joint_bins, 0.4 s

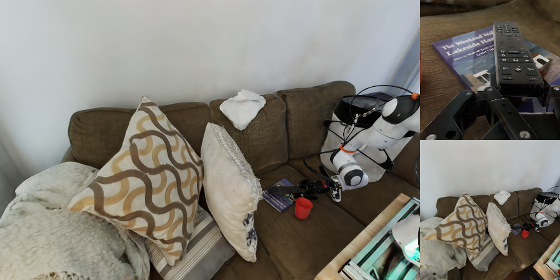R joints -50 86 8 -89 70 119 8, 453 -130 34, 51 76 -40, 83 -56 0, 46. Camera 63 743 873, 69 -47 -55, -52 -85 7

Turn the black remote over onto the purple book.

129 128 128 128 128 129 128 168
